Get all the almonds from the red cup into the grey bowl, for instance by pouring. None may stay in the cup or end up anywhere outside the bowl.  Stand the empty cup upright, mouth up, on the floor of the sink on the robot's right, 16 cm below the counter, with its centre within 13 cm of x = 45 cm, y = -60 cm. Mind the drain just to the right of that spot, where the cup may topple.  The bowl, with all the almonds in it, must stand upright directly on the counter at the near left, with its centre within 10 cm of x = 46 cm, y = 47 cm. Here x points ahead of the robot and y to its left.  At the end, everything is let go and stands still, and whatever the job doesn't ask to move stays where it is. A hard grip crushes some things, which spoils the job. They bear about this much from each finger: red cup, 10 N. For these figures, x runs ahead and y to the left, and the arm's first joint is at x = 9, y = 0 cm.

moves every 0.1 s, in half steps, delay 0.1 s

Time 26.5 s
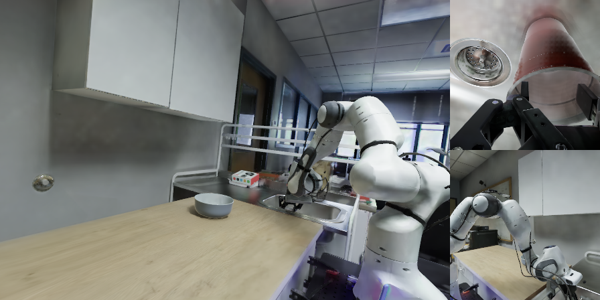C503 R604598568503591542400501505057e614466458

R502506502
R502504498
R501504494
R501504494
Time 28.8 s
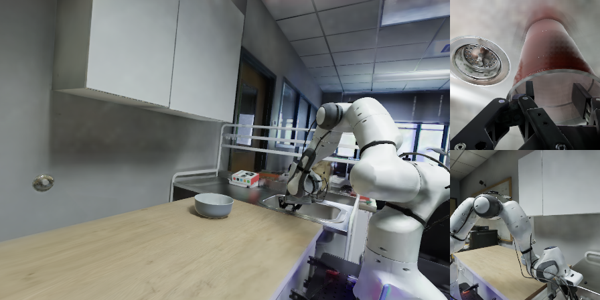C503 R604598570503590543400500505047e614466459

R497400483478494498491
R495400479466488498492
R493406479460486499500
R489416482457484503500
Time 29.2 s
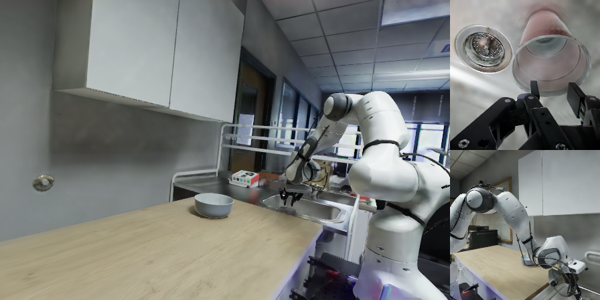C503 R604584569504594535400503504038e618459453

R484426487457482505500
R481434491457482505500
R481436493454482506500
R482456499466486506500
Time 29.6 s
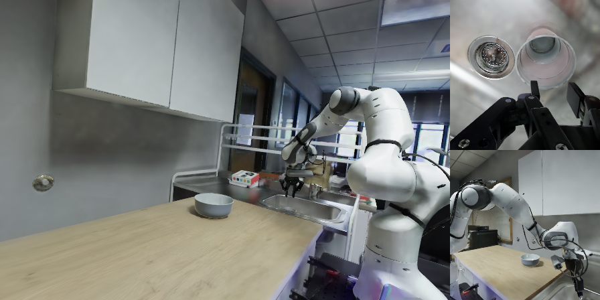C503 R603572565504599515400505497037e620456450

R482480509480490509500
R484504511488492510500
R486516510492494511500
R486516508492496511500
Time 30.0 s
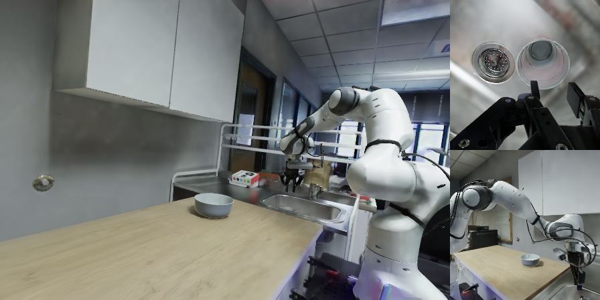C503 R603566565505600506400505493037e620457451

R486510508494496511500
R488506508495496507500
R493502507497498506500
R495500503
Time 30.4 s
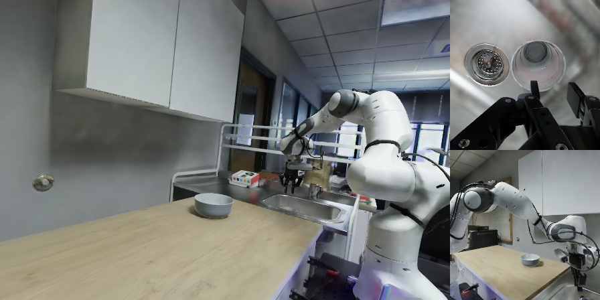C503 R601568565501600503400501491037e621459453

hold
hold
hold
hold
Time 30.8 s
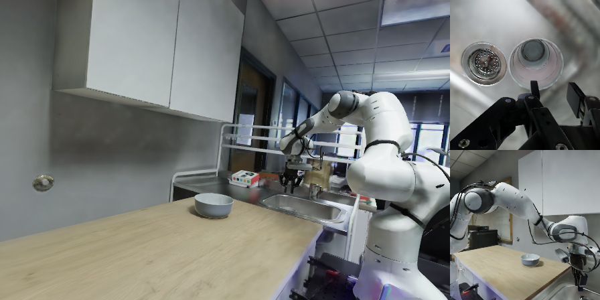C503 R601568566500600503400500491037e620459453

R503498496
R503498496
R503498496
R503498496
R503498496
R483498491e493492493
R438492471502502502500e475480482
R370484441501502504500e449462463
R300476397503506507500e424442436
R255466353505510507500e407424405
R324470379508510503500e429434415
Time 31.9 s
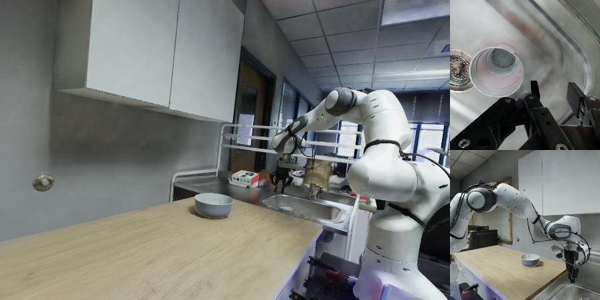C503 R580567559495600501401495491037e615457450

R331466350507512505500e437426392
R338466320507518509500e448424374
R326468280504522515500e458420353
R381474326504518511500e474438380
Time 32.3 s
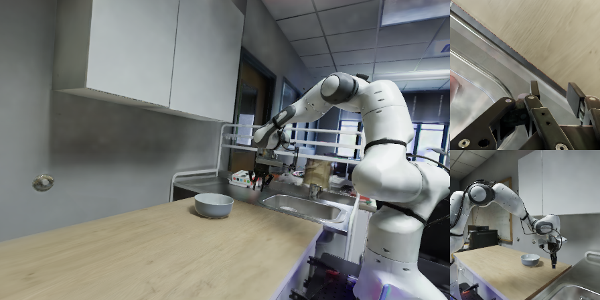C503 R547563536490600501401490495037e604448438

R399474317504520511500e493440373
R423476319504522513500e511446376
R432480314502524514500e520452380
R446482329502520513500e529460391
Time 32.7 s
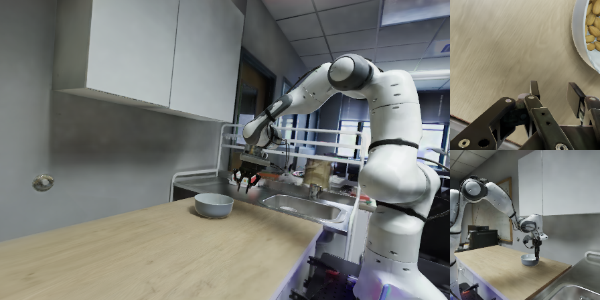C503 R526560507484599500401484502037e599441422

R472484376502516511500e532470418
R497486433503512507500e527480446
R512490476503510505500
R513494498506508503500
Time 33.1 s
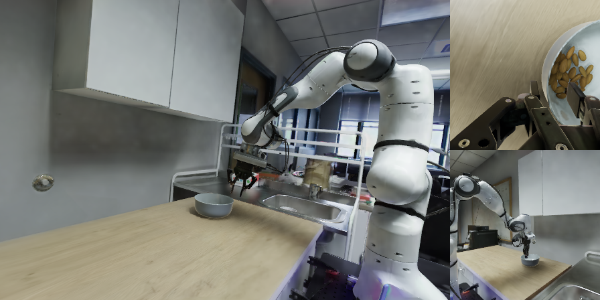C503 R519559488481598500402481508037e601437411

R508496503506508503500
R502498500506506503500
R500496500504506503500
R500496498
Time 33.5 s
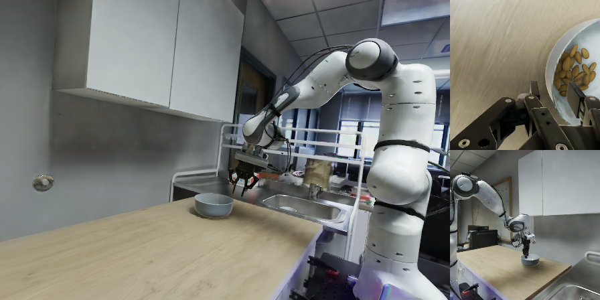C503 R520559488480598501402480510037e602436410

R500496498
hold
hold
hold
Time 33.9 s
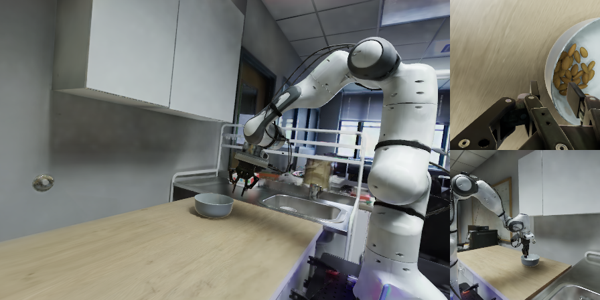C503 R521558488479598502403479511037e603436410

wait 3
R491522503
R485542506
R485544506
R483552507
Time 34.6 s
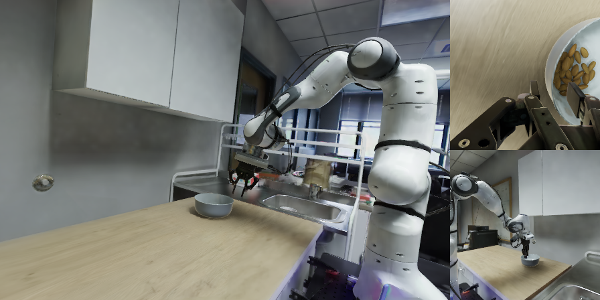C503 R520559488479598503403479511037e602436410

R480552509
R480550511
R480544511
R480538511
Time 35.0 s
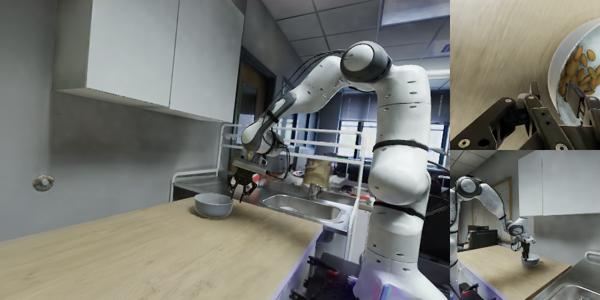C503 R519566488479598503403479512037e599438413

R480532511
R480522509
R480522509
R478522508
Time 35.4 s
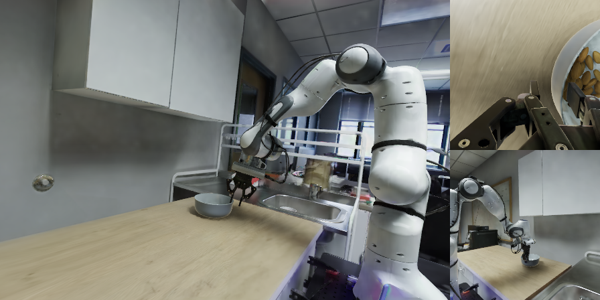C503 R519569488480598503403479513037e597439415

R480522511
R480520511
R480518509
R480516509500496502462
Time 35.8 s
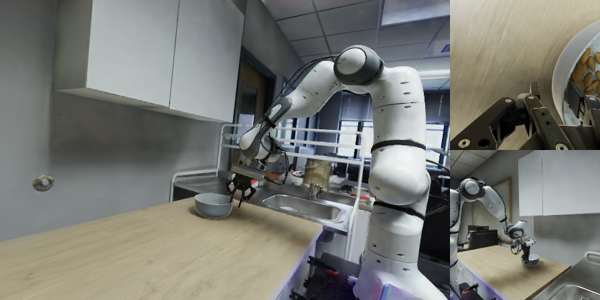C503 R519571488480598503403479513037e596439416

R480514509500494502463
R480512509500494500465
R483512507500494500475
R487514506498494500485
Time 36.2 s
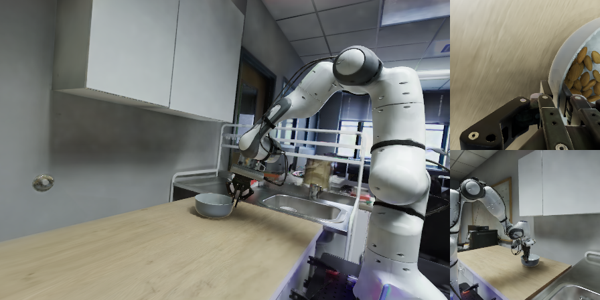C503 R518571488479598504403479513010e596439416

R491516507498496500494
R491516507498496500494
R491514505498498500494
R493514503
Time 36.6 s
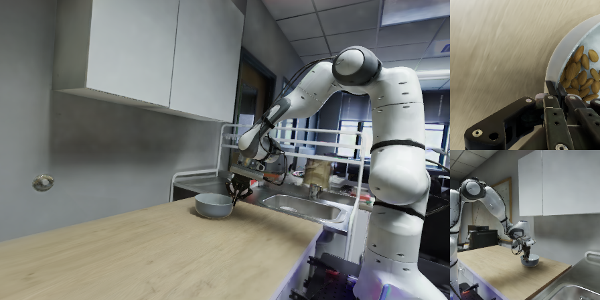C503 R517571489479598504403478511006e596440417

R496514501
R496514499
R496514499
R498514500
R498514498
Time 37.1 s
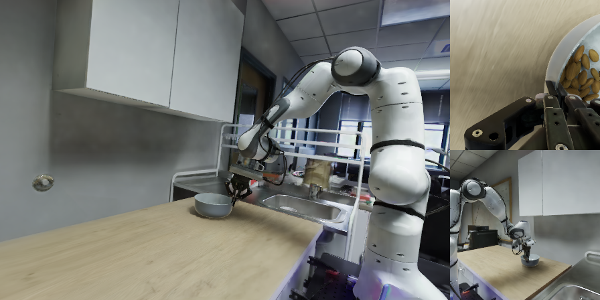C503 R516571489478598504403478511006e595440417

R498514498
R500514498
R500514498
R500514498
R500514498
R500482490496498497494
R499448482
R496438455498492498494
R494428430500488500494
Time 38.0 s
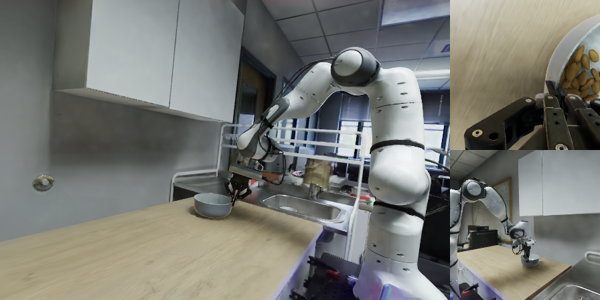C503 R516571489479598502403479510006e595440417

R494420416502486500494
R498422404504486501494
R503430397506486501494
R506438395506486501494
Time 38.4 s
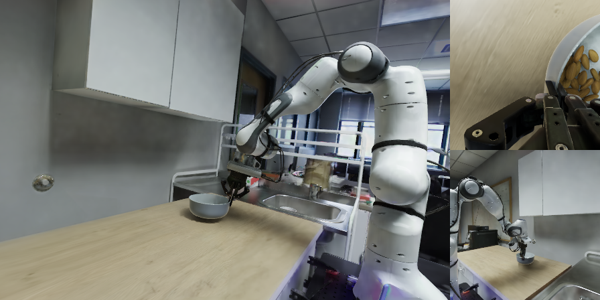C503 R512568477480598498402480503006e597438413

R512446419506490501494
R511448421506492503494
R510448418506492503494
R505448410505490505494
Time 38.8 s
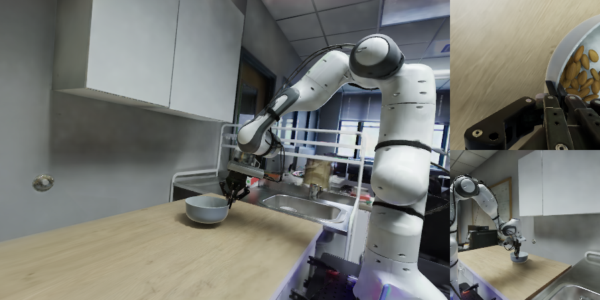C503 R511567464481598496402481495006e600436407

R503448425505494505494
R501448421505494505494
R502448419507492505494
R499450411507492507494
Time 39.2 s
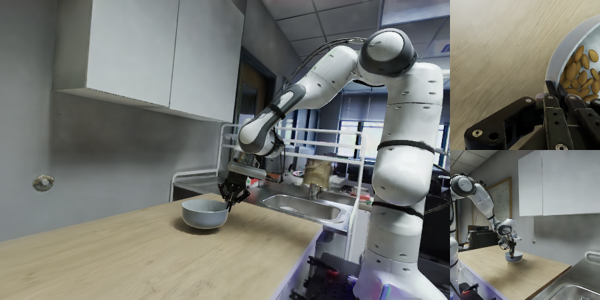C503 R510566452482598495402481488006e602435402

R502450427505494507494
R501452425507494507494
R501452425507494507494
R496452414507492507494
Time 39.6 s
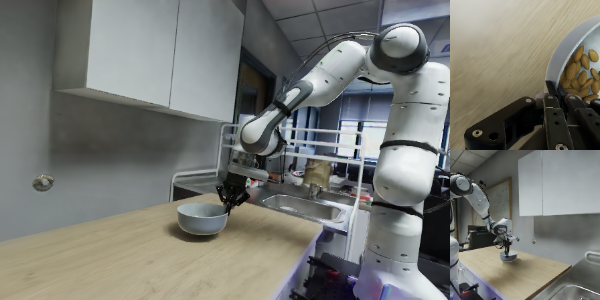C503 R508566440483598493403482482006e605434398

R498454431507494507494
R498452429507494507494
R498454427507494509494
R496454416507492509494
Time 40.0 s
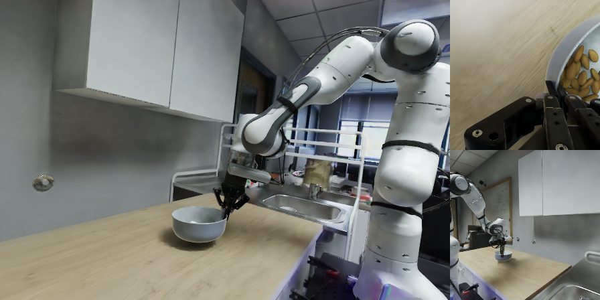C503 R507565428483598492405482475006e606434395

R499454435507494509494
R497454433507494509494
R496456430507494509494
R493456420507492509494
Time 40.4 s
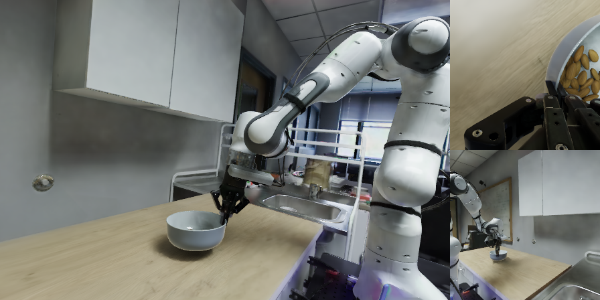C503 R506565416484598490407482469006e608433392

R495458434507496509494
R495456432507494509494
R494456430507494509494
R491456421507492509494
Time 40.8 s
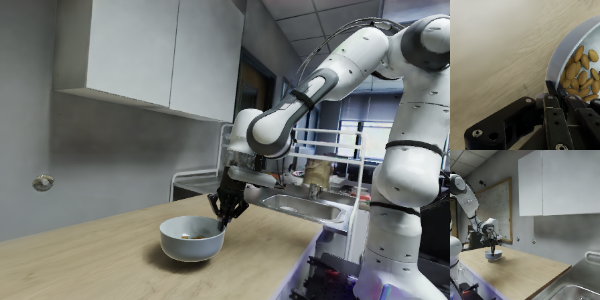C503 R504564404485598489409482462006e609433390

R492458438507496509494
R491458436505494509494
R487456433504494511494
R485456422504492511494
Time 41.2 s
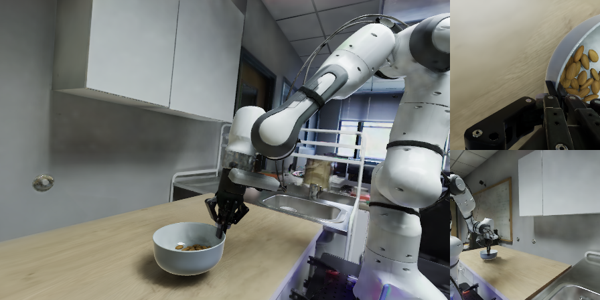C503 R504564392486598488412482456006e609433388

R484456436504496511494
R481456432504494511494
R478456429504494511494
R475456419504492511494
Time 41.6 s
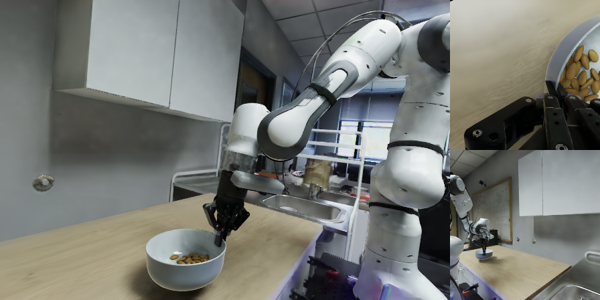C503 R503564380486598488415482451006e610433386

R476460439505494509494
R474474439503494509494
R473488443503494509494
R473494447505496509494
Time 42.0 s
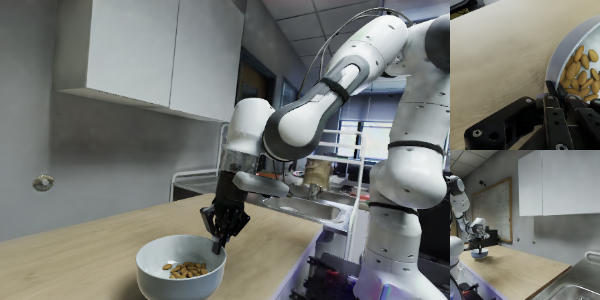C503 R503563369486598487418481446006e609434385

R474506461505498507494
R476510476505500507494
R476510488503500509494
R475504494503502509494
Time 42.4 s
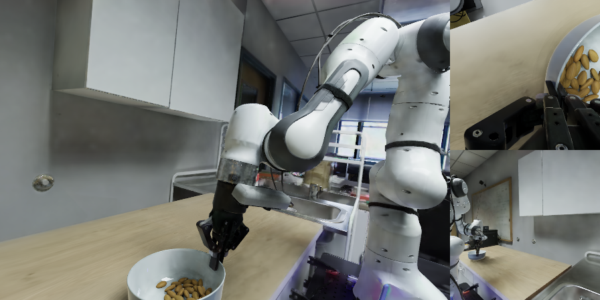C503 R502568362487598486420481443006e604434386

R476498498505502509494
R479494503505502509494
R483494503505504507494
R487496504505504505495
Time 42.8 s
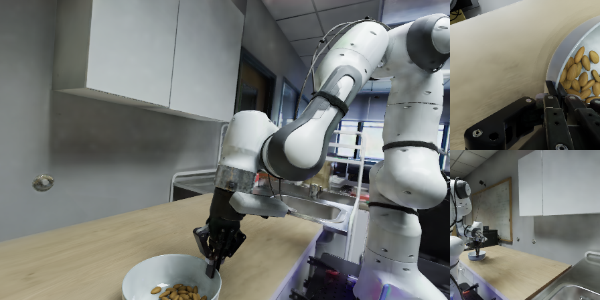C503 R500571361485598486421480443006e600435388

R489500504505504505495
R491504505503504505495
R493508505
R495508505
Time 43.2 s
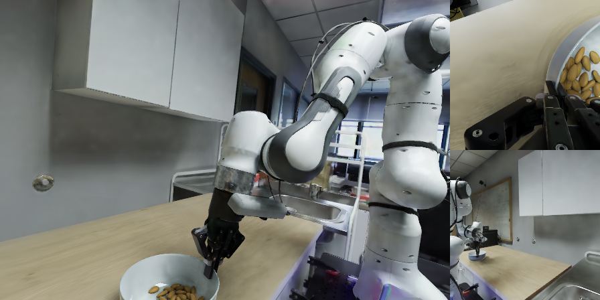C503 R499571361484598486420479443006e599435388

R497506506
R499506506
R499506506
R499506506
R499506506
R499506506
R499506506
R499506506
R499506506
R499506506
R499506506
R499506506
R499506506504502503525
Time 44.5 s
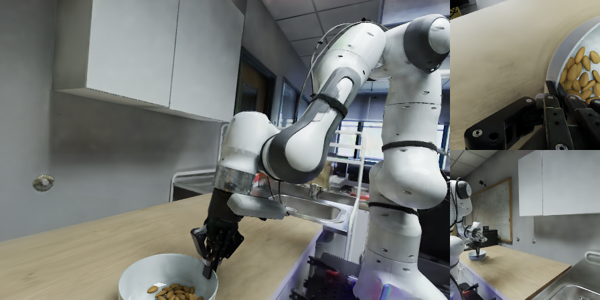C503 R499571361484598486420479443006e599435388

R499506506504502503525
R501506506504502501523
R503502509504502501514
R501494508
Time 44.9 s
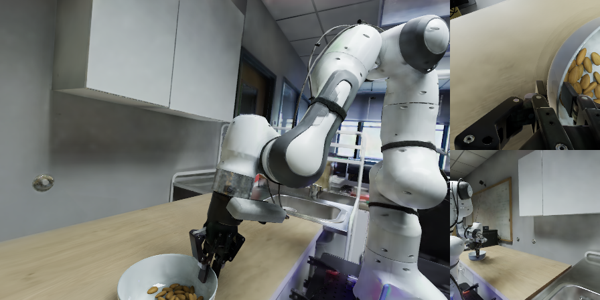C503 R499573361484598487420479443028e597436389

R500490510
R501490508
R503490509
R503490507
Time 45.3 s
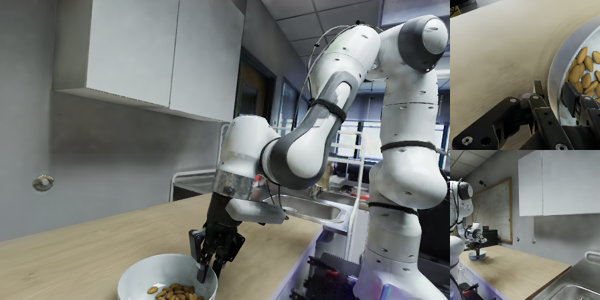C503 R499573361483598487420479444030e597436389

R503492505
R506494503
R508498501
R513470504
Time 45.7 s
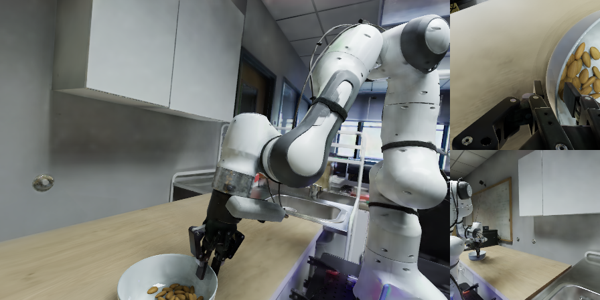C503 R498572362482598488420478444030e598435388

R517440507
R523400510498500498540
R526370513498498500540
R521396506498496502540
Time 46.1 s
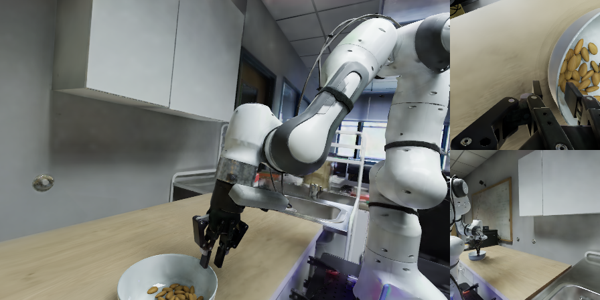C503 R500564364483598489419480445038e606434386

R515430496498496502540
R510470490496496499536
R508496489496496497527
R504508490494496497518
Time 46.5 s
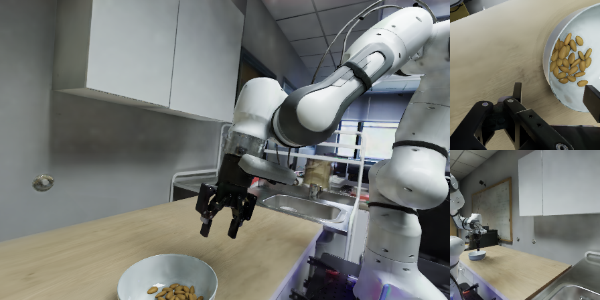C503 R502553365481598491419479445075e618433382

R504508490494496497508
R499506492494496497500
R497504491
R495502493
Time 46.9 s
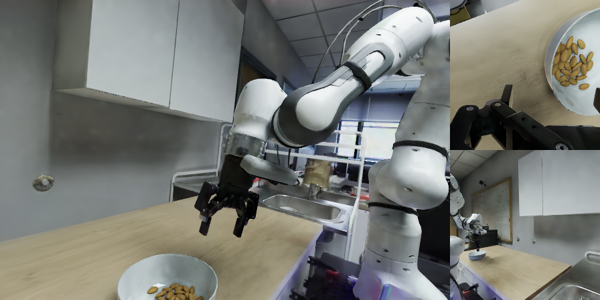C503 R503553365482598489420479444088e618433382

R495502493
R495500495
R492498497
R492496497
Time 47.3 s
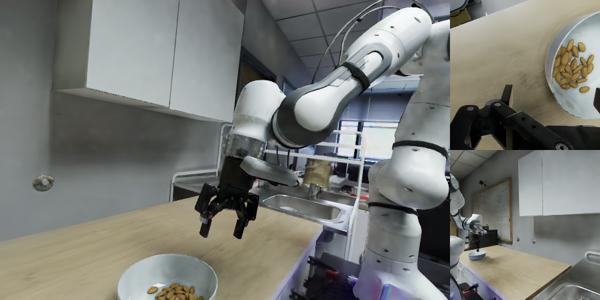C503 R503554365483598488420479444088e618433382

R494498499
hold
hold
hold
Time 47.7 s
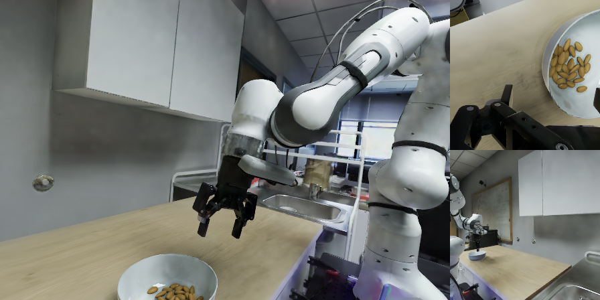C503 R502554364483598488420479444088e617433382

hold
hold
hold
hold
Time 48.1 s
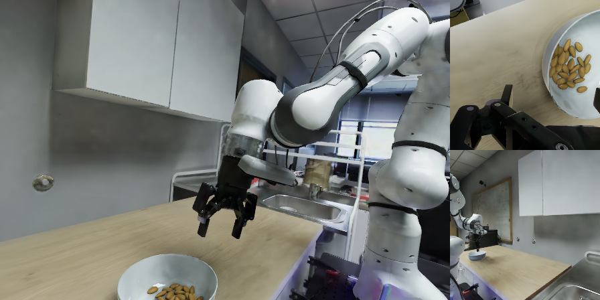C503 R502554364483598487420479444088e617433382

hold
hold
hold
hold
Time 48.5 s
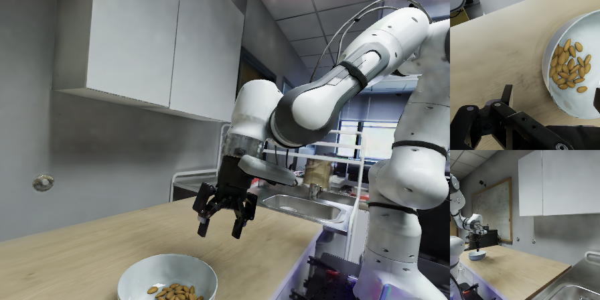C503 R502554364483598487420479444088e617433382

hold
hold
hold
hold
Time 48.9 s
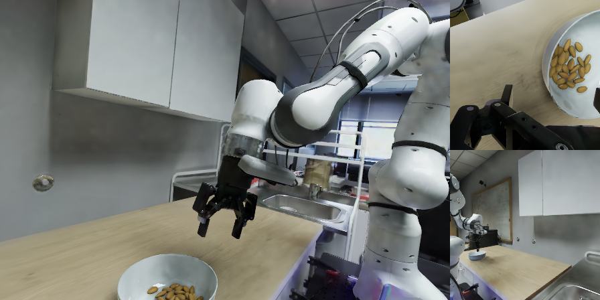C503 R502554364483598487420479444088e617433382

done
